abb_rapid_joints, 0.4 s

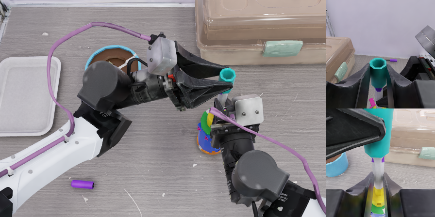R joints 58 70 37 33 49 0, 298 -77 246, 99 15 -1, 15 -99 1, 16. L joints -36 94 61 54 45 -14, 304 -68 336, 13 -96 26, -99 -13 -1, 26. Camera 0 8 856, 42 4 -90, 2 -100 -4
T_ROB_R: MoveAbsJ [57.6,70.3,36.7,32.9,49.2,-0.3], vmax, fine, tool0;
T_ROB_R: g_MoveTo 15.8;
T_ROB_L: MoveAbsJ [-35.8,94.5,61.2,53.6,44.6,-13.8], vmax, fine, tool0;
T_ROB_L: g_MoveTo 25.7;

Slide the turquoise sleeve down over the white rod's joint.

T_ROB_R: g_MoveTo 0.6;
T_ROB_L: MoveAbsJ [-35.8,95.0,59.9,55.5,44.5,-13.9], vmax, fine, tool0;
T_ROB_L: g_MoveTo 13.8;
